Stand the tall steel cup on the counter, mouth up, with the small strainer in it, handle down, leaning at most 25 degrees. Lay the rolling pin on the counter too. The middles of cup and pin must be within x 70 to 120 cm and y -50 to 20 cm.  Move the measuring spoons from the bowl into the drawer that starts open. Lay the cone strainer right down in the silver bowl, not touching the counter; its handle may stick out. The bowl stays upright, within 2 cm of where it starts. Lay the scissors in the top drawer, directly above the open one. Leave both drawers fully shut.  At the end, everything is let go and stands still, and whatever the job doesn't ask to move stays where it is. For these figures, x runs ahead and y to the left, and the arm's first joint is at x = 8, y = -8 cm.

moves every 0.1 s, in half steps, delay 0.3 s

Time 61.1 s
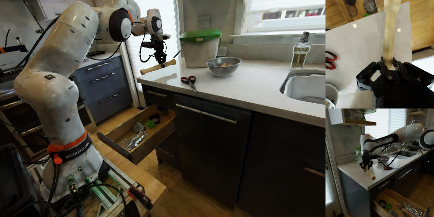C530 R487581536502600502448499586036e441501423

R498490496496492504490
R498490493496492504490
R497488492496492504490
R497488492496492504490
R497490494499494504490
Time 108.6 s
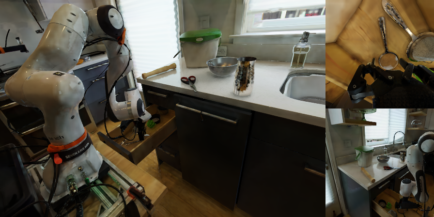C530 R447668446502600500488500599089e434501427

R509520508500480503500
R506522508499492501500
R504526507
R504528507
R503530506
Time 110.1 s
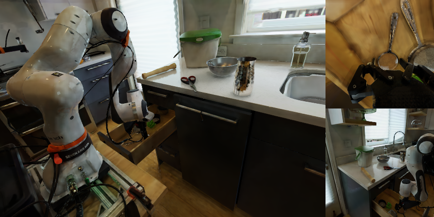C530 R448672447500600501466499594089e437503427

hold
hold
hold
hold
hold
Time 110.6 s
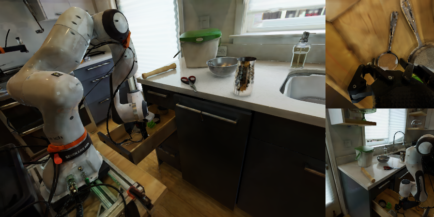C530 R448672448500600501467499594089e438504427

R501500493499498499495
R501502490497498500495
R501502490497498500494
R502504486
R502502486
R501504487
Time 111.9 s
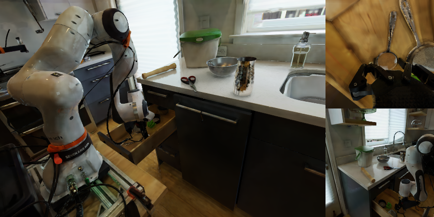C530 R448671449500600501466499594076e438504426

R499504486497500500460
R499504486
R499504486
R499504486
R499504486
R499504486
R499504486
R499504486
R499504486
R499504486
R499504486
R499504486
R499504486
R499504486
R498484485
R497462486
R495434487494500497490
R491406489493500496490
R486372492491500492490
R480348492491500489490
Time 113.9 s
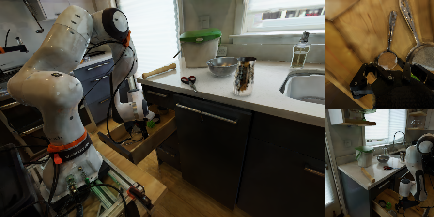C530 R448670448500600501466499594076e437500425

R481334491492502485490
R483328486494504483490
R490322485494510480490
R495318485496514477490
R491360483498514485490
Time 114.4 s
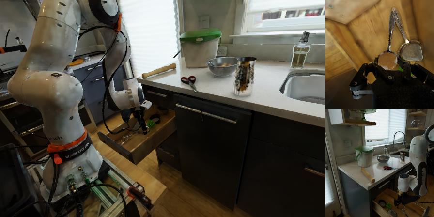C530 R448650451507600497464506593076e432484415

R497360483501516482490
R504358481502518480490
R514344485502520477490
R515328490505520474490
R515322490505518474490
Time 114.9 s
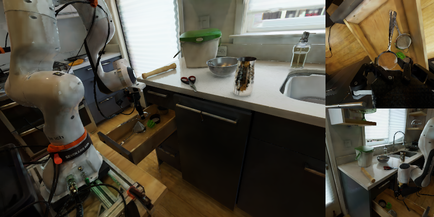C530 R452626452519598494470512595076e421466397

R514322488508518474490
R514326488508518474490
R514332488508518474490
R521336489506518473490
R528340493505518472490
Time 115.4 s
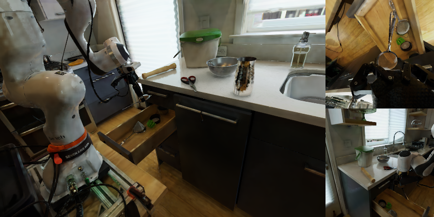C530 R460596454535593492482515597076e412457377

R541348491506518470490
R551354490505518469490
R566364485505518469490
R574370482505518469490
R586380479505518469490
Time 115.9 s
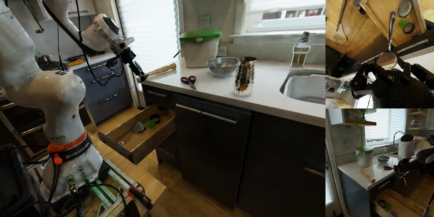C530 R469566453551585489495516599076e406455360

R591386476503520467490
R597396472503520467490
R602404472503520467490
R592424474503516470490
R581442477502514474490
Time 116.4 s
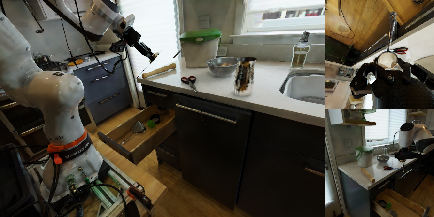C530 R488543449567572482509515598076e403455355

R574456482501512479490
R549474491502510486490
R552480494502508486490
R558480491502508486490
R570476486502510483490
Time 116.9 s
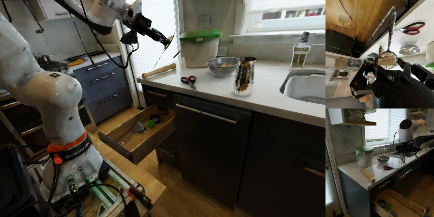C530 R506529442577559476521513597076e403455356

R555484491501508487490
R559486489501508487490
R563486491502508486490
R573484486502510483490
R559490492502508489490
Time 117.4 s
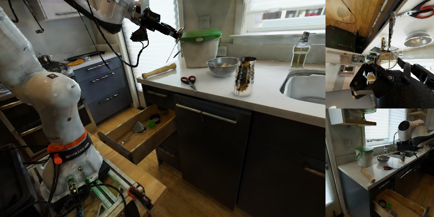C530 R518523438581550471527511596076e405455360

R563492491502508489490
R568490492502508486490
R576484489502508483490
R561492494502506489490
R563492493504506487490
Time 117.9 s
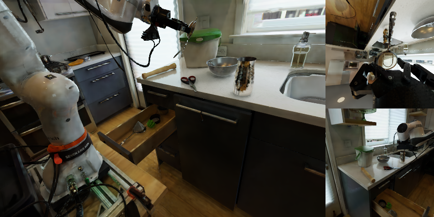C530 R531518434584541466534508594076e409455364

R566490493502506486490
R577486490502506483490
R562492495504506487490
R566492496504506487490
R571490497502506486490
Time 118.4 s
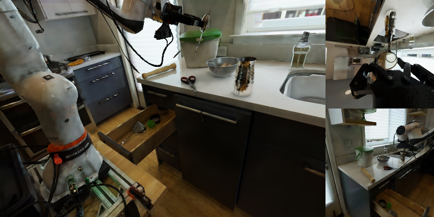C530 R545513429586532461540505592076e413456368

R579486494502506483490
R564492496504504487490
R566494496504506487490
R572492496502506486490
R582488494502506483490
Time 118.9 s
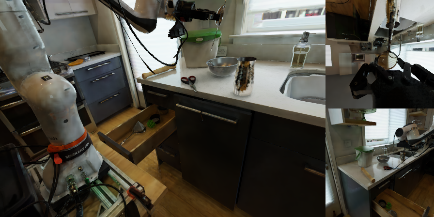C530 R558509424587522456545501589076e419457374

R566494499502504486490
R568508500503502491490
R564516505503500494490
R562520506
R558522511504496496490
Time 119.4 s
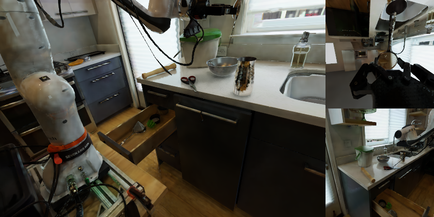C530 R571505419586514451549498587076e426460379

R551522515504496498490
R543522518506494500490
R535522521504492501490
R529522522504492501490
R525522520504492501490
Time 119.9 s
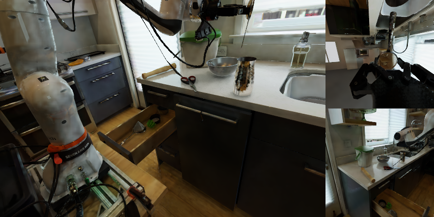C530 R581507416585511448552497585076e432463383

R522522520506492503490
R522520520506492503490
R519520521506492503490
R515518522506492503490
R509516522506492503490
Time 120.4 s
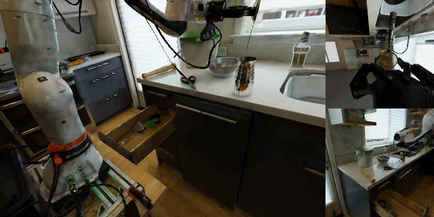C530 R585509416585511448552497585076e435465385

R505514524506492503490
R504514523506492503490
R504514523506492503490
R504514523506492503490
R502512518504494501490
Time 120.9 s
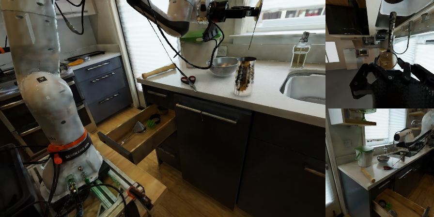C530 R586509415585511448552497585076e437466385

R499508513
R497504509
R497502506
R497500503
hold
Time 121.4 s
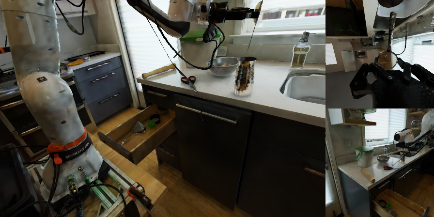C530 R587511418587513452549495587076e437466385

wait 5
R497524500
R497548500
R496574502
R494592503
R492600506
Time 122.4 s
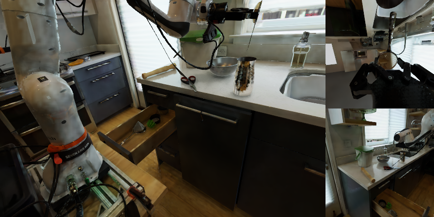C530 R587512418587513452549495587076e437467387

R490598507497498500490
R490570505
R492562503
R490552502499500499490
R490550502
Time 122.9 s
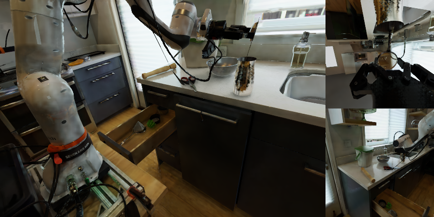C530 R587531420586515452550495587076e441470390

R490536502
R489532500
R490526499
R490524499
R489518498
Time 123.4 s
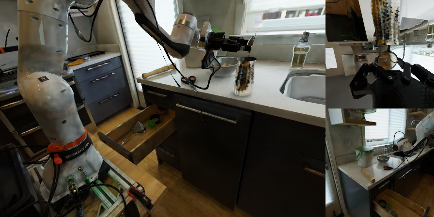C530 R586540421586516452550495587076e443473393

R489516498
R489512498
R488512495
R488514495
R488514495
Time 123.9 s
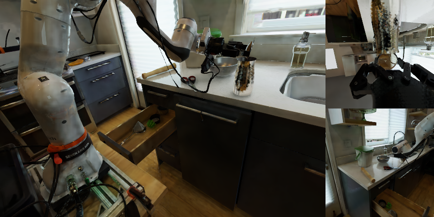C530 R586545422586516452549495587076e445475395

R488508495
R490502496
R490496496
R490494496
R490494496
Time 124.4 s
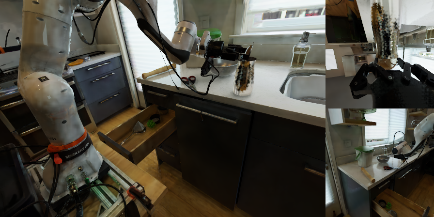C530 R586548422586517452549495587076e445475395

R490494496
R490496496
R490496496
R491496497
R494496497
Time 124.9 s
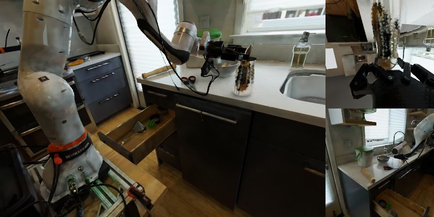C530 R586548421586515452549495587076e445475396

R497496497
R498496496
R498496496
R498498496
hold
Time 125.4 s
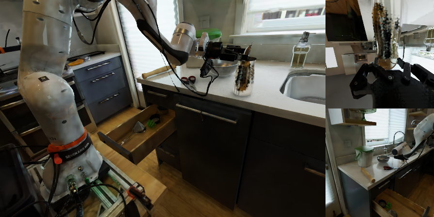C530 R585547421586514451550495587076e445475396

hold
hold
hold
hold
hold
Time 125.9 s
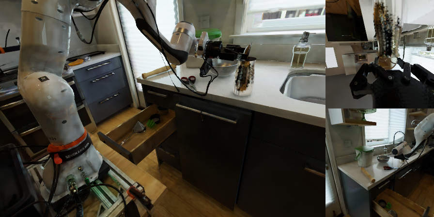C530 R584547421586514451550495587076e444475395

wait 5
R503500503501500501514
R503500503501500501513
R503500503501500501513
R503500503501500501507
hold
hold
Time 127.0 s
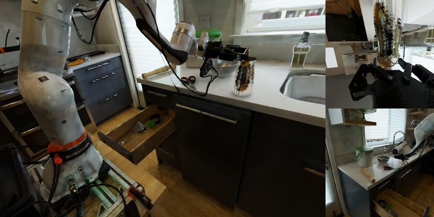C530 R584547421586514451550495587089e445475395

hold
hold
hold
hold
hold
R478496512
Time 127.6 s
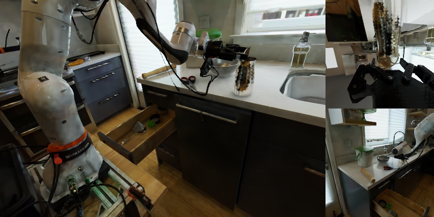C530 R585547421586514452549495587089e445475395

R456488524
R433480536
R415472541496500502500
R401466539
R417472521494502500500
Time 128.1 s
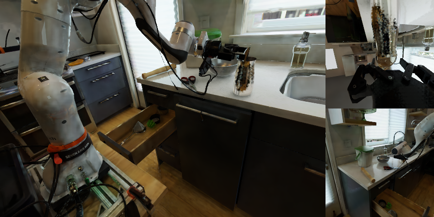C530 R582547425587516453548493587089e443474395

R429482529496494513500
R439494542498486526500
R454498531498488523500
R469504536501484528496
R480514539501480534495
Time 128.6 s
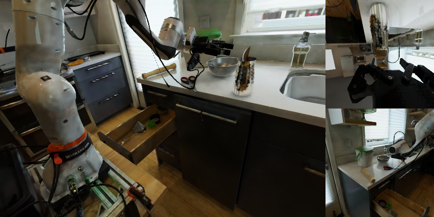C530 R571543435588521457545496589089e438470394

R489524547503474541494
R495524553504472542500
R501522555504472545500
R502524559503472544500
R505526562503472544500
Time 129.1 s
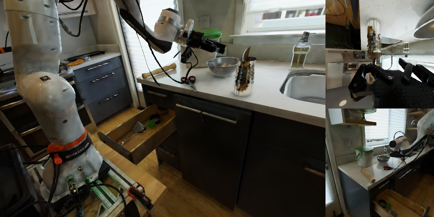C530 R567546445586542470532502595082e436467390

R505528565504470542500
R508534568503470544494
R512540569503470544494
R514544570503470544493
R515546572503470544500
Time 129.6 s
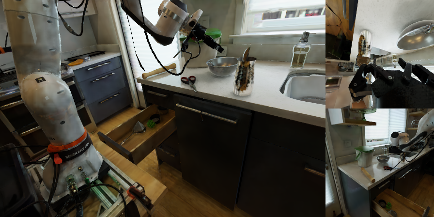C530 R566548457574566488513503599080e438468388

R514548573503470544491
R514548573503470544493
R511550570502472545495
R508550565499476543500
R506546552497480535500
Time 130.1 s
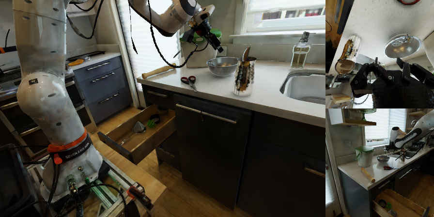C530 R567551470555583506492498600066e446473389

R504544545497484533500
R501542540497486530500
R498540534497488527500
R497538530497488524500
R495536526495490523500
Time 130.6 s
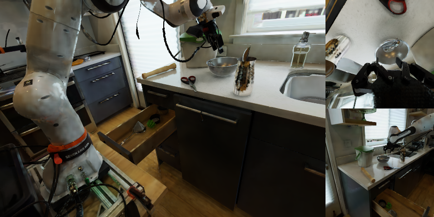C530 R569554479537592514479493598066e455481391

R492536523495490523500
R492534523497492521500
R492534523497492521500
R491534516496494519500
R490532510495496514500
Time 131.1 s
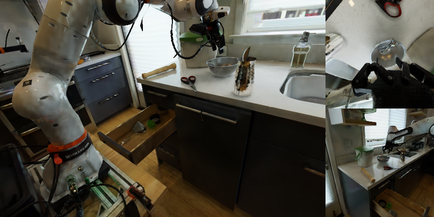C530 R570556483527595517473490596066e461488394

R489532506495498512500
R485530505495498509500
R482528502495500509500
R480528501493500510500
R483524501493500507500
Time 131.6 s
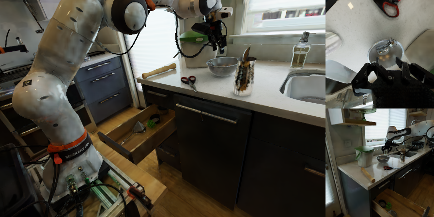C530 R571556485523595519472488595066e464494396

R490516502496500504500
R494510503
hold
hold
R503496494
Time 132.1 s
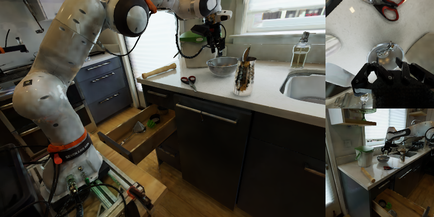C530 R568560486519597517472489595066e464495397

R503496494
R501498496
hold
hold
hold
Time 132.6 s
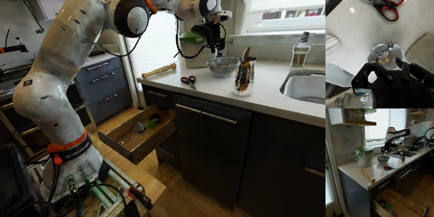C530 R569560486519597517472489595066e464496397

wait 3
R497502500499508501500
R497506503499514501500
R495514506499528504491
R493522513497538506491
R493528516496546507487
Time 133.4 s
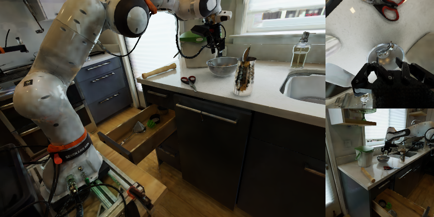C530 R569560485519597516474490596066e464496398

R497534521496550507494
R501540523497550506488
R506544522497550506493
R509550517499540504494
R512556514500532503500e514564526
